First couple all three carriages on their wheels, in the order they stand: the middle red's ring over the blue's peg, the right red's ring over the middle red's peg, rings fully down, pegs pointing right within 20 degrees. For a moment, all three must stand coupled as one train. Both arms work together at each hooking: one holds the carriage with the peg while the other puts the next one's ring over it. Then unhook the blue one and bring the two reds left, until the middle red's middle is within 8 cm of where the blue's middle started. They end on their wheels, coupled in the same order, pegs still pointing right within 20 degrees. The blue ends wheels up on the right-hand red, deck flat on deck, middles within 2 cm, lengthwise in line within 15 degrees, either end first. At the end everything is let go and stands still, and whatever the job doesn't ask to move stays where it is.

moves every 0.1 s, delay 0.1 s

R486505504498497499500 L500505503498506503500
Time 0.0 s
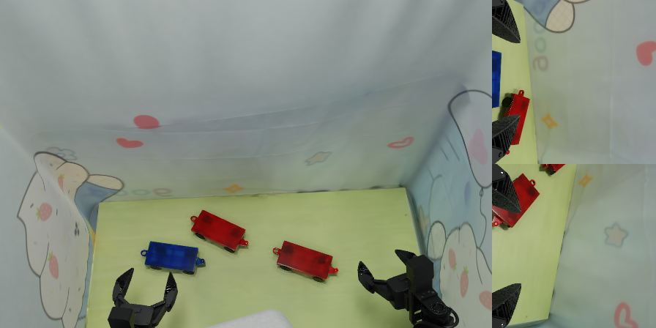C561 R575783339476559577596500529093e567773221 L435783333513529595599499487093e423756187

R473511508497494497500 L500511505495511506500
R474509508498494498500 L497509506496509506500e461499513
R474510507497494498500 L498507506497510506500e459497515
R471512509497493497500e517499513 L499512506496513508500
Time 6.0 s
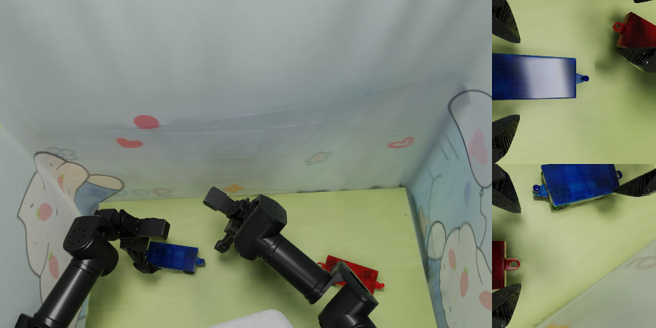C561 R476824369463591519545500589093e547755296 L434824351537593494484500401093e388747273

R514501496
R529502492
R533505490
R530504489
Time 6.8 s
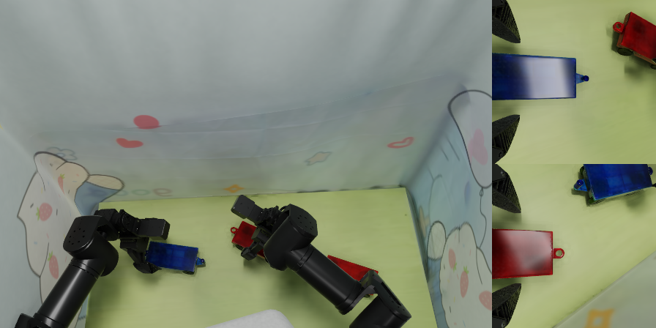C561 R496826364465592519545499589093e564758290 L434824351537593494484500401093e388747273

R513501495e516499497
R516502497
R510501495
R508501496
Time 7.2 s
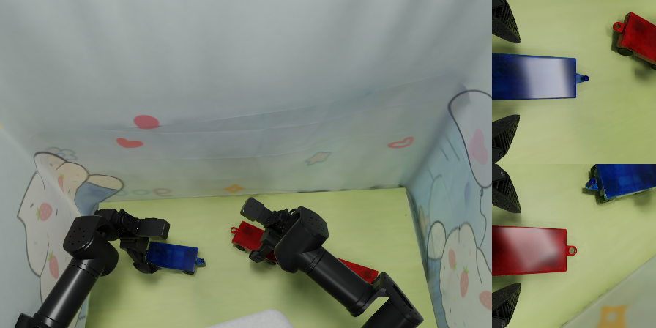C561 R502826362464592519545499589093e570758289 L434824351537593494484500401093e388747273

R507500497
R505501497
R504501497
R504500497
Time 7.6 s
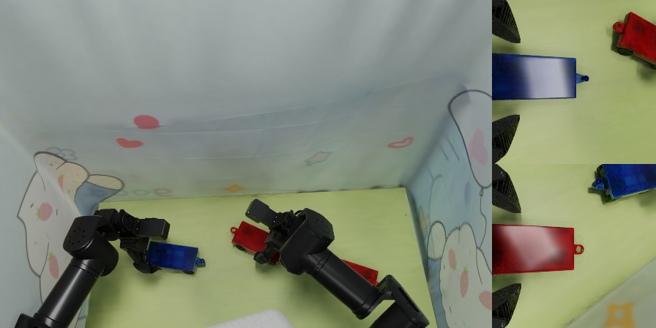C561 R504827361464592519545499589093e572758287 L434824351537593494484500401093e388747273

R504500497
R504500497
R502501498
hold
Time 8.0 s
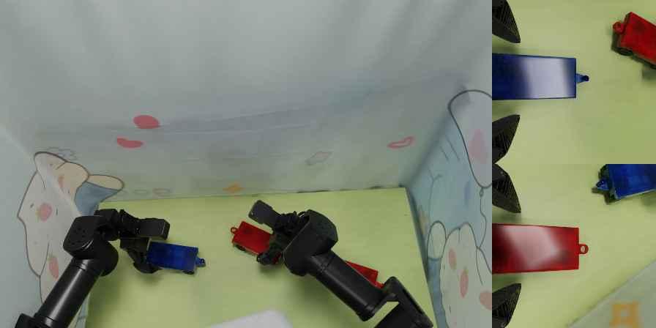C561 R506827361464592519545499589093e574759287 L434824351537593494484500401093e388747273

hold
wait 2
R495510501 L502513500
R491520504 L505525501
R490526504 L507532499
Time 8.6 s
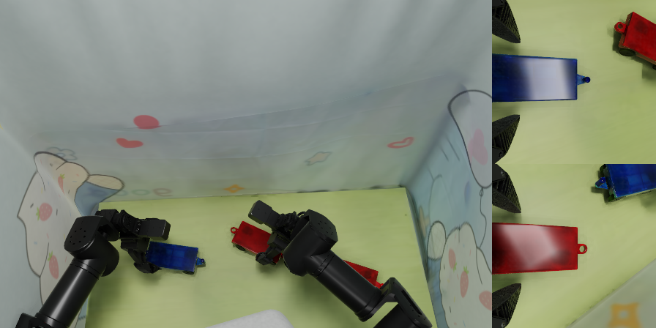C561 R505829362464591519545499590093e573759286 L434827352537593495484501401093e389748274

R491527504499501500500 L507533498
R495517502499501500468 L504520498500499500468
R499507500499501499468 L502507498500499500468
R500500501500500500473 L501500500500500500473
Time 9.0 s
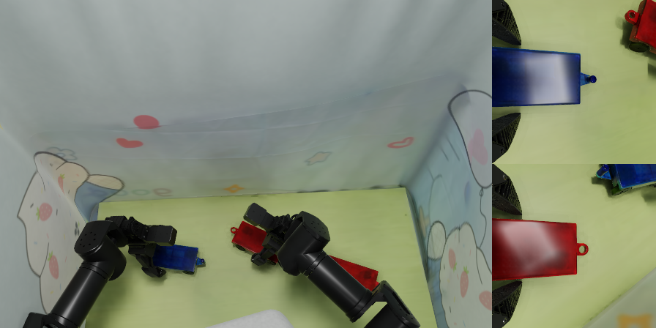C561 R502837363464591518545500589082e568761286 L436837352537593494485500401081e393751275

R500499501501500500486 L500500500500500500487
R501500501501500500486 L500500500500500500487
R500499501500500500486 L500500500500500500487
R499487500 L500496500
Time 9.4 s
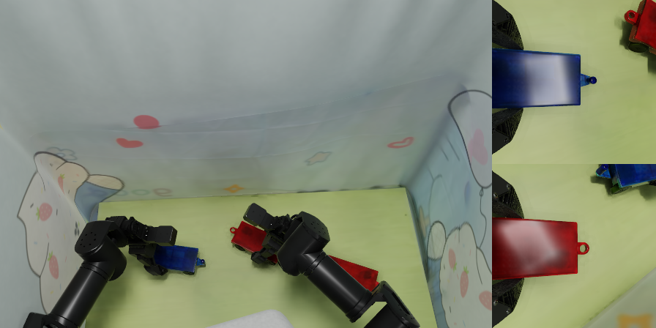C561 R502837363464591518545500589075e568760287 L436837351537593494485500401074e393751274

R498474499500498500490 L500493500
R490476497501490500490 L500494500500496500490
R486486493501485500490 L500496500500492500490
R485496489501483500490 L501498499500492499490
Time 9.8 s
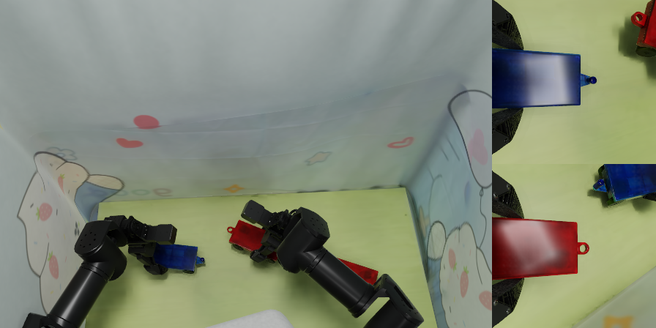C561 R499830361462591514535501594075e570758289 L436835352537593496491500400074e392751273

R486499489501483500490 L501499499500492499490
R494501494500490499490 L500500500500495500490
R495501496501492499490 L501501499501496500490
R493501494501490499490 L500501500501495500490
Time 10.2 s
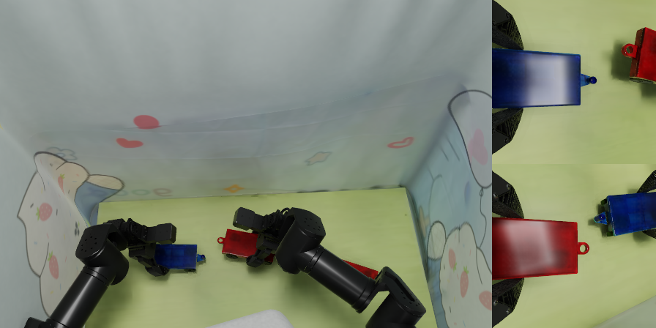C561 R494829357460591507518500598075e571755292 L436835352537593500499500400074e391752271

R492501492500490499490 L500502499500496500490
R497500497500494500490
R497500499500495500490 L501501500
R497501498500495500490
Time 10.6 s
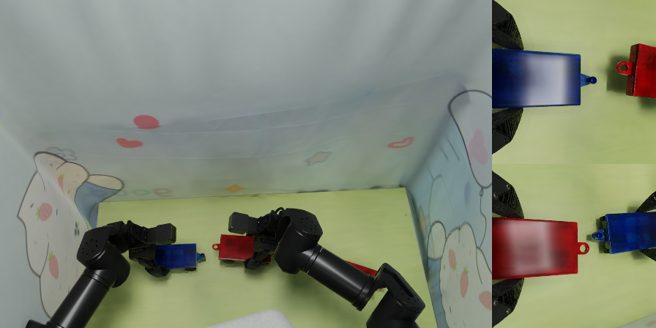C561 R492830355459591503508500600075e571754293 L436836351537593501503500400074e391752270

R495500497501495500490 L501502500
R495500497500495500490 L501502500
R496500496500495500490 L501503500
R496500498500495499490 L501503500
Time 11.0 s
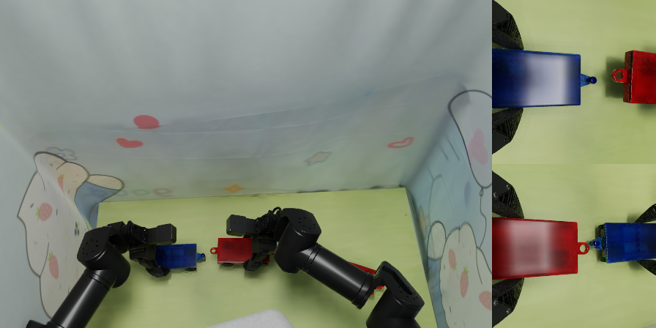C561 R490830354459591500500500600075e571753294 L436836352537593502503500400074e391753270

R497500497500496499490 L500502499500499500490
R498499500
hold
hold
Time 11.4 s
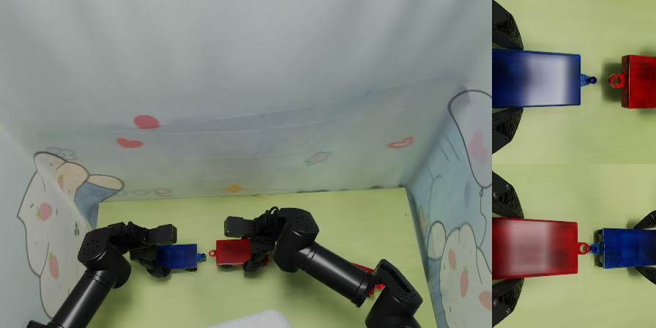C561 R489830353460592498497500600075e570752295 L436837351537593502504500400074e391753270

hold
R491500499
R484500499
R482501498
R486502500
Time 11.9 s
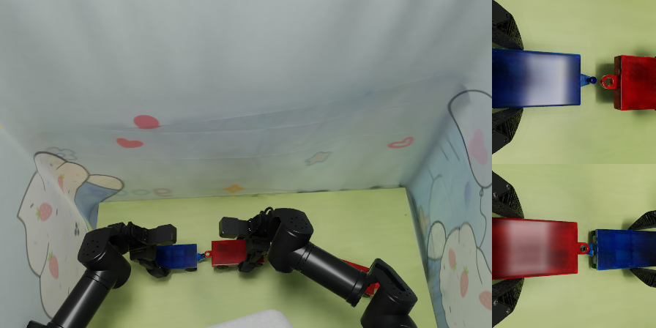C561 R485830352460591498496500600075e568753296 L436837351537593502504501400074e391753270

R493504500
R498505500
R501507501
R500508499
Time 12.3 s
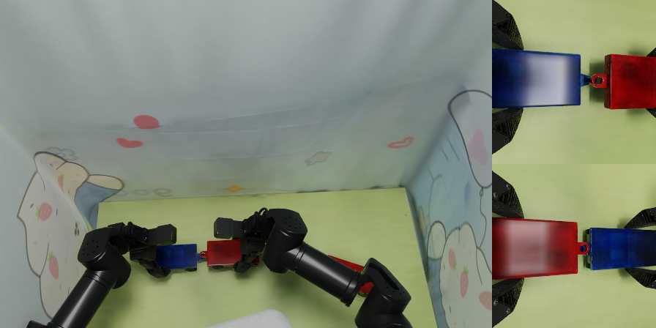C561 R482831353460591499496500600075e565753296 L436837351537593502504501400074e391753270

R500509498
R500509498
R500507499
R500506499
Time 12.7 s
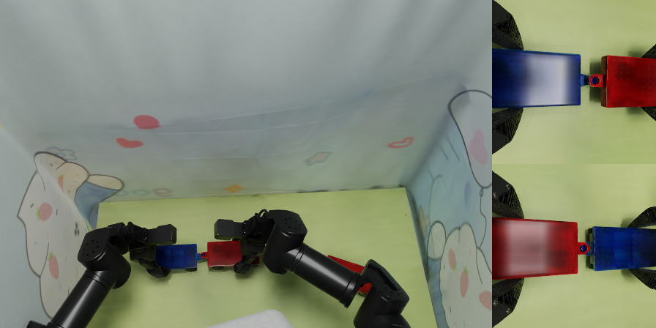C561 R482834353460591499496500600075e564754295 L436837351537593502504501400074e391753270

R500507499
R500508498
R500507498
R500505499
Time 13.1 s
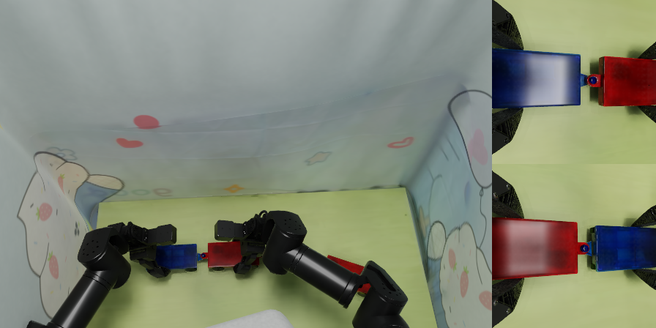C561 R482836353460591499496500600075e564754295 L436837351537593502504501400074e391753270

R500503499
R500502498
R500502498
R499502499
R500502499
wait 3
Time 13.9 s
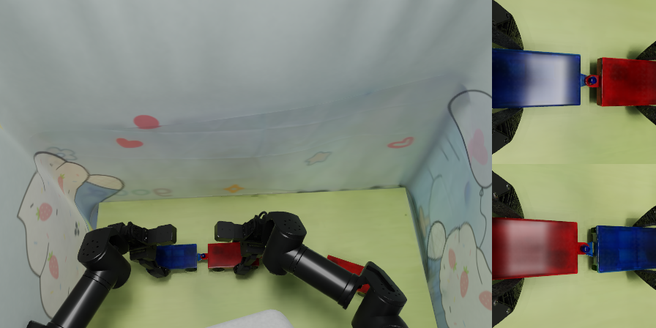C561 R482837353460591499497500600075e563754295 L436837351537593502504501400074e391753270

hold
R500500500500500500518 L500500500500500500520
R500500500500500500518 L500500500500500500520
R500500500500500500515 L500500501500500500517
R500500500500500500507 L500500501500500500508
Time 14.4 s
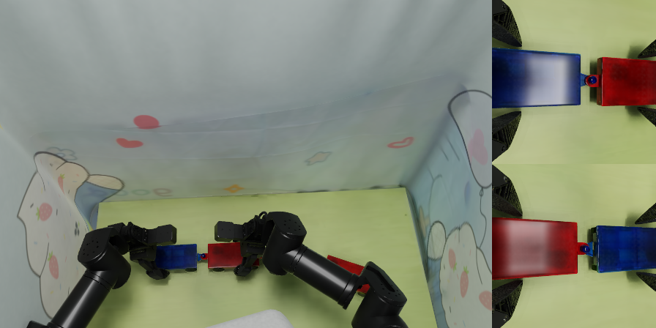C561 R482837353460591499497500600088e563754295 L436837351537593502504500400088e391753270

hold
hold
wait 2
R511484498500501500500 L501488500
R521467496500502500500 L502476500
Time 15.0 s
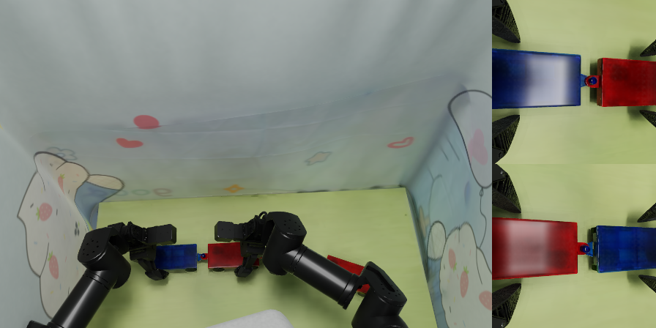C561 R484835352460592498497501600093e566754294 L436836351537593501504500400093e391753270

R529474497501504500500 L507477502
R531488496501504500500 L513486503
R535499492500504499500 L516492501
R523499495500503499500 L513494500
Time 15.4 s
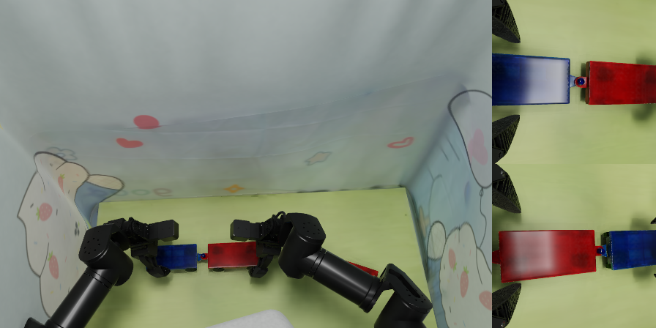C561 R496829350461592501502500600093e576753292 L439829352537593502504500400093e391752270

R523498496500503499500 L513497500
R528497495500504500500 L516498500
R537499495500505499500 L521498500
R524499496500503499500 L514498500
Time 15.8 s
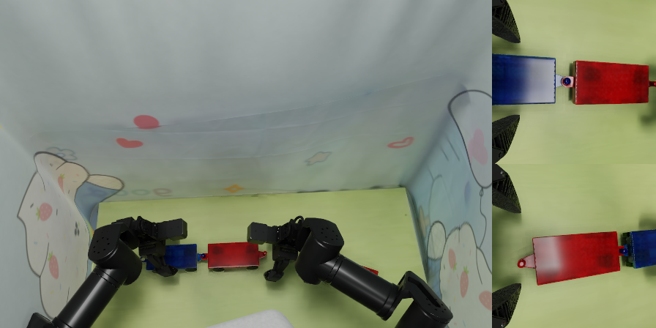C561 R509829347463593503508500600093e586752286 L446828352537593502504500400093e393753272

R523498496500503500500 L514499500
R529497495500504500500 L516499500
R537499495500506499500 L521498500
R523498496500504499500e512500486 L514498500
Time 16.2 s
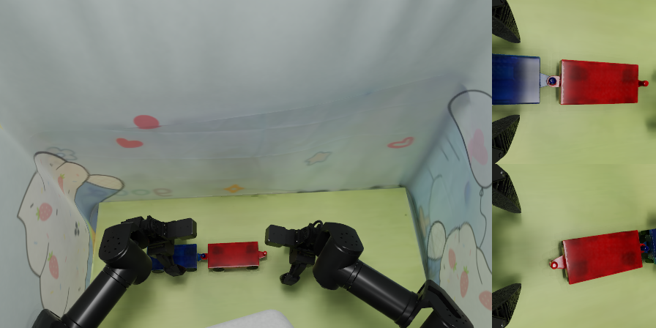C561 R519828345464593504512500599093e593751282 L451828352537593502504500400093e396754273

R524498495500503499500 L514498500
R528498494500504500500 L516498500
R538499495500505499500 L521498500
R524498496 L514498500
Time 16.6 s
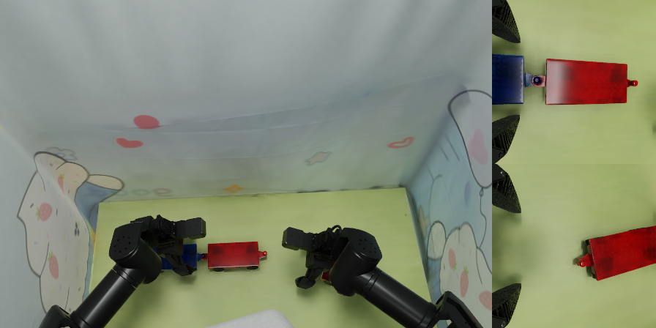C561 R531828343465594506517500598093e600749275 L457828352537593502504500400093e399756275

R524498496500503499500 L514498500
R528498495500504499500 L516498500
R537499495500505499500 L521498500
R524498497500503499500 L514499500
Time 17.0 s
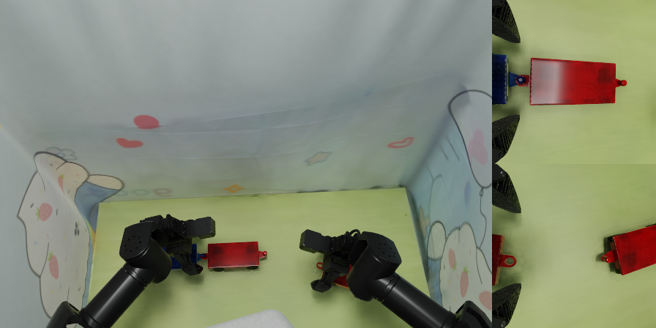C561 R542828340467594507522500598093e606746270 L463827352537593502504500400093e402757276

R525499496500504499500 L513499500
R529498495500504500500 L515499500
R537499495500505498500 L519498500
R525498497500503499500e508494487 L513499500
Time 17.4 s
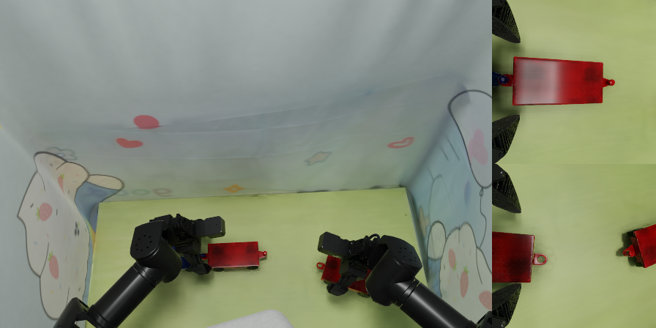C561 R556827338469595509528500596093e612741263 L471827352537593502504501400093e406758278

R519498496500502500500e506496489 L510500500500501500500
R518499497500503500500 L509500500
R519499498500503499500 L509499500
R515499498 L507500500
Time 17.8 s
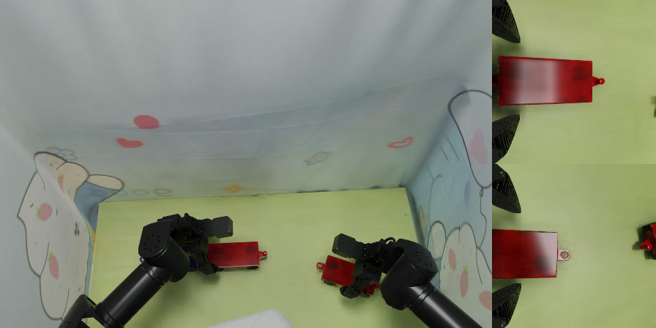C561 R562827336470595510531500595093e615738259 L474827352538593502503501400093e408758280

R513499499500502499500 L505500500
R511500500 L504500500
R508499500 L504500500
R507500500 L503500500
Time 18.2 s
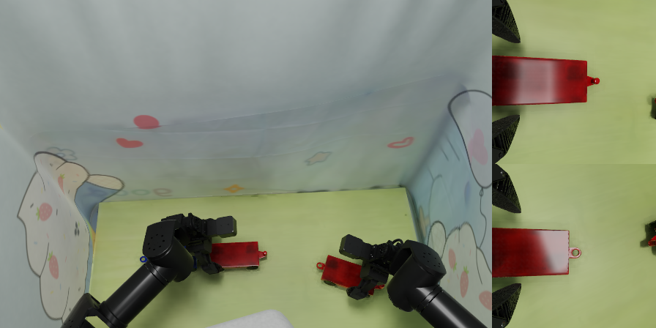C561 R567827335470595510532500595093e617736258 L476826352538593502503501400093e410758280

R507500500500502500500 L503500500
R506499500 L502500501
R507499500 L502500500
R505499501 L501500500
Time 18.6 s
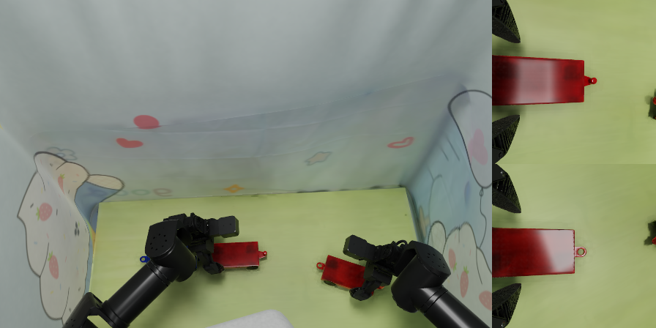C561 R569827335470595510534500594093e618735257 L478826352538593502503501400093e411758281

R504500501
R502500501
R501499501
R501499502
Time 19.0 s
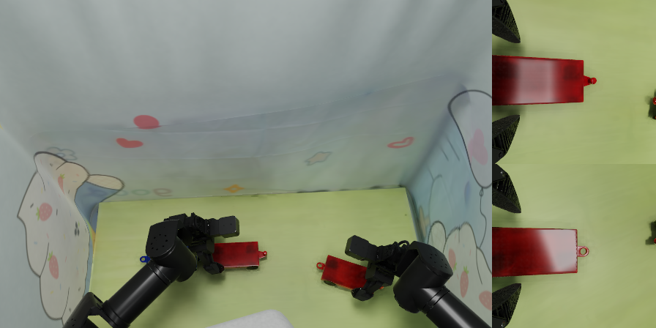C561 R570827335471595510534500594093e618735257 L478826352537593502503501400093e411759281

R501499502
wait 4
R497510502 L506510500
R495521504 L510520499
R492528502 L512527496
R493527503 L511528495
R496516501500500500468 L507517496499499500468
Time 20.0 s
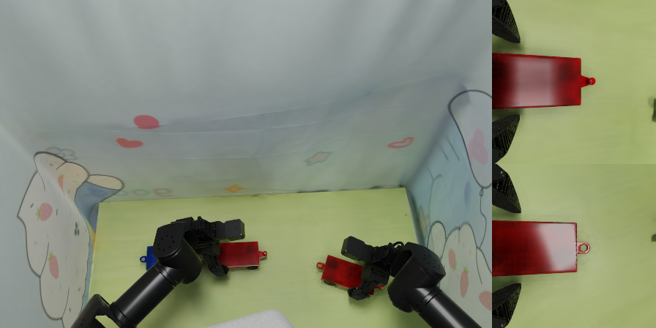C561 R568836337471595511534500594093e615740258 L482835352538593502503501400093e415760281

R499506499500500499468 L502507498499499500468
R500501499500500499473 L499501500500500500473
R499501499500500500486 L498501500500500500486
R498501499500500500486 L498501500500500500486
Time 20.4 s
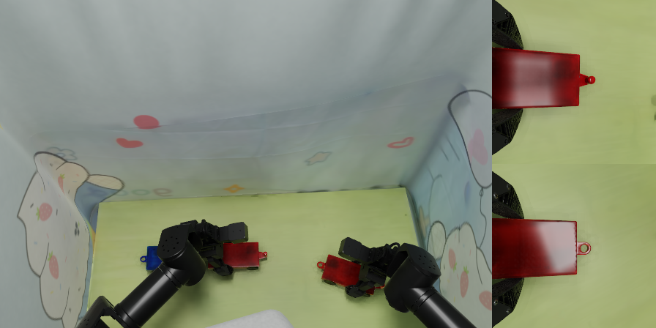C561 R568837337471595511534500594075e614741258 L483836352538593502503501400075e416761280

R499501498500500500486 L498501500500500500486
R497487499500499500490
R496473500
R485476511501494500490
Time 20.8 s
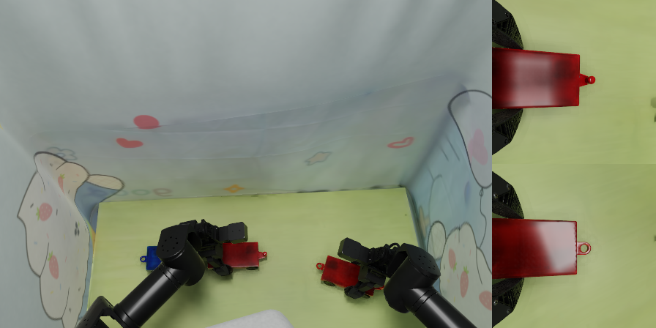C561 R567833336471595510534501594075e614741260 L483836352538593502503501400075e416761280

R473487519501490500490
R474496513500492501490
R476498514500493501490
R474500517500491500490
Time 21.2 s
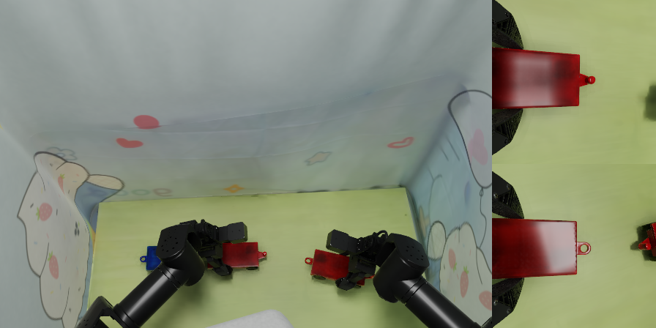C561 R558830341470595507523500597075e611742265 L483836352538593502503501400075e416761280

R473500515501492500490
R475500515501492500490
R475500515500491500490
R476499515500492500490
